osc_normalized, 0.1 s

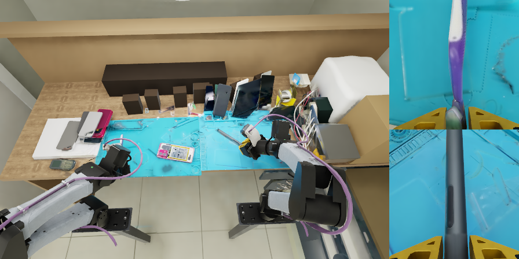R 263 -253 69, 46 57 -68, 75 -66 -4, 15. L 198 260 50, 53 11 -84, 15 -99 -3, 11. Camera -143 -33 850, 54 -2 -84, -4 -100 0

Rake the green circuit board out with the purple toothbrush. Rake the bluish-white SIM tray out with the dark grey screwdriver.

[-0.007, -0.014, -0.009, 0.000, -0.007, 0.011, 1.00, 0.004, -0.001, 0.003, -0.003, -0.007, 0.004, 1.00]
